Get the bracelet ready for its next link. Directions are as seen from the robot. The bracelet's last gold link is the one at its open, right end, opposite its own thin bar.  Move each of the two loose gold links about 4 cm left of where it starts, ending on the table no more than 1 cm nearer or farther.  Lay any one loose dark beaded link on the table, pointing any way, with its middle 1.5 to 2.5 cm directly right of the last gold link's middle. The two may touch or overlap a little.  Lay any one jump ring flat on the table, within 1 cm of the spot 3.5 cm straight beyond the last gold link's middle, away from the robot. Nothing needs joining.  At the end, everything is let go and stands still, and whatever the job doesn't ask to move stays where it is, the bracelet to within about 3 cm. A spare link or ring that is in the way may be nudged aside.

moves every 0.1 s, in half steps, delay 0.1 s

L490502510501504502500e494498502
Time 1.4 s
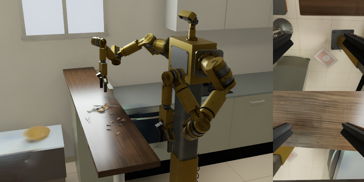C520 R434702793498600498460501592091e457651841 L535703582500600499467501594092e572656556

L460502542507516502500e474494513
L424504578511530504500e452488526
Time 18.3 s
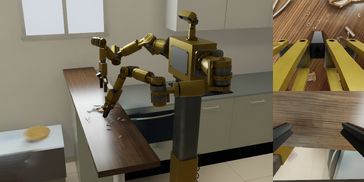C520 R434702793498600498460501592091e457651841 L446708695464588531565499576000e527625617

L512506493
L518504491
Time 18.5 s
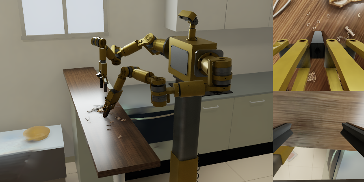C520 R434702793498600498460501592091e457651841 L447708695464588531565500576000e528626615

L523502487
L523502487
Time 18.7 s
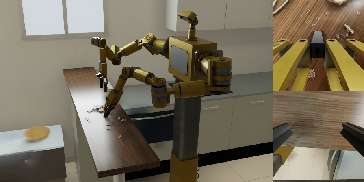C520 R434702793498600498460501592091e457651841 L449708694463588531565500576000e528626613

L524502486
L524502486
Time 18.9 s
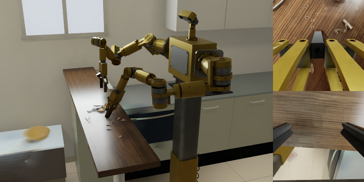C520 R434702793498600498460501592091e457651841 L452708692464588531565500576000e528626610

L522502485
L512502490
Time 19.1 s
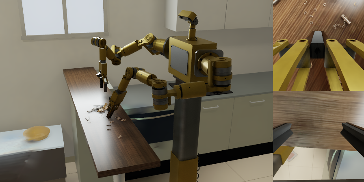C520 R434702793498600498460501592091e457651841 L454708691464588531565500576000e528627607

L512502493
L517500492
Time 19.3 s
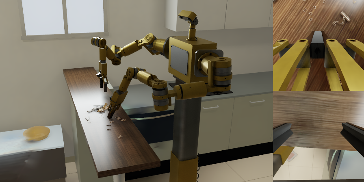C520 R434702793498600498460501592091e457651841 L455708691464588531565500576000e529627606

L514502492
L512502490
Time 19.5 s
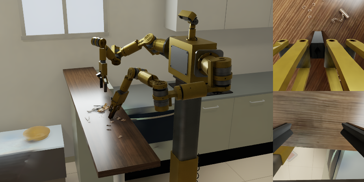C520 R434702793498600498460501592091e457651841 L457708690464588531565500576000e529627604

L514502492
L514502492
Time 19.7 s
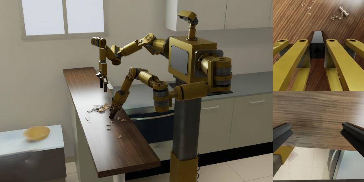C520 R434702793498600498460501592091e457651841 L458708689464588531565500576000e529627603

L511502491
L506490498
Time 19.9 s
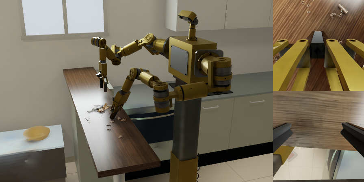C520 R434702793498600498460501592091e457651841 L459708688464588531565500576000e530628602

L500480503
L498474504498500501539
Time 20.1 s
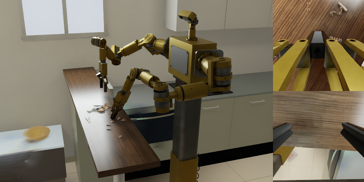C520 R434702793498600498460501592091e457651841 L460707688464588530564500577004e529626602

L500470503498500501539
L501482502500500500532
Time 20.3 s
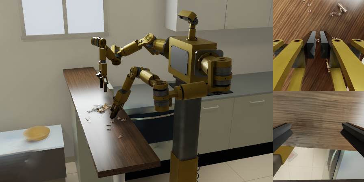C520 R434702793498600498460501592091e457651841 L460705688464589529564500577028e529625602

L498494501500500500512
hold
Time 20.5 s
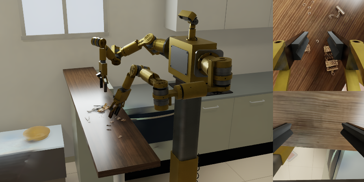C520 R434702793498600498460501592091e457651841 L460705688464589530564500577039e529625602

hold
hold
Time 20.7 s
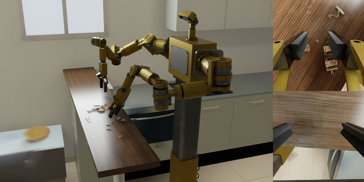C520 R434702793498600498460501592091e457651841 L459704687464589529564501577039e529625603

hold
L488496489497496500500e499506511
L476500463491484492500e497522535
L484512448488478482500e497534557
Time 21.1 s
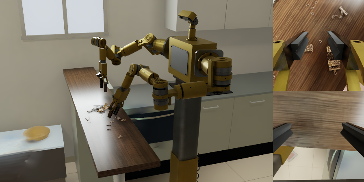C520 R434702793498600498460501592091e457651841 L457704683465590524560502580039e529626606

L507520464492484481500e499532550
L512512493498494488500e500514523
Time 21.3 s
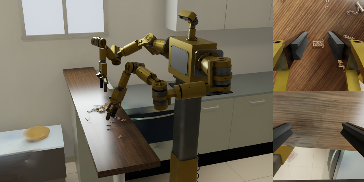C520 R434702793498600498460501592091e457651841 L457706678471594518554501584039e528629611

L505504506
hold
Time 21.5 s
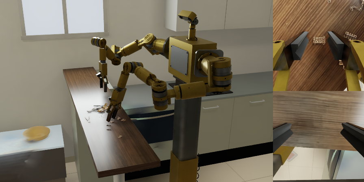C520 R434702793498600498460501592091e457651841 L457706678471594518554500584039e528630612

hold
hold
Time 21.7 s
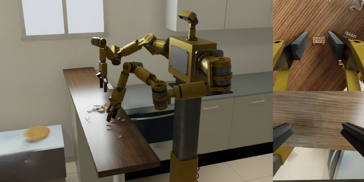C520 R434702793498600498460501592091e457651841 L458707678472594518554500584039e528630612

L500506500
L500512500
L503512500
L502510499
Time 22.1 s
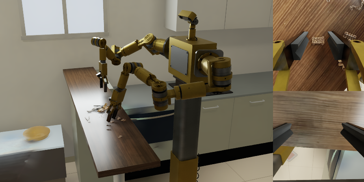C520 R434702793498600498460501592091e457651841 L458708679472594519554500584039e529631612

L502510499
L502512499
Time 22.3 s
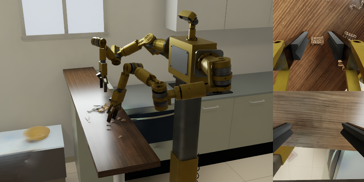C520 R434702793498600498460501592091e457651841 L458708679472594519555500584039e529631612

L500508500500502500481
L500502500500502500481
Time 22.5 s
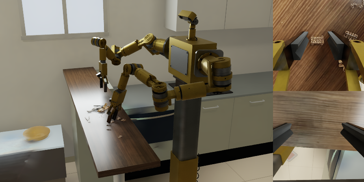C520 R434702793498600498460501592091e457651841 L458709679472594519555500583032e529632612

L502500499500500500489
hold
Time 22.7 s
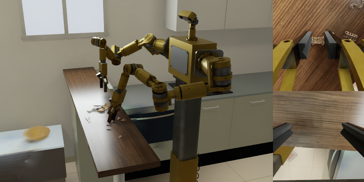C520 R434702793498600498460501592091e457651841 L458709679471594519555500583025e529632611

hold
hold
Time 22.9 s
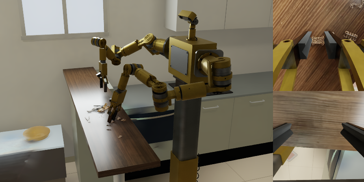C520 R434702793498600498460501592091e457651841 L458709679472594519555500583025e529631611

L498490501500500500506
L499480506
L502480499
L501482492
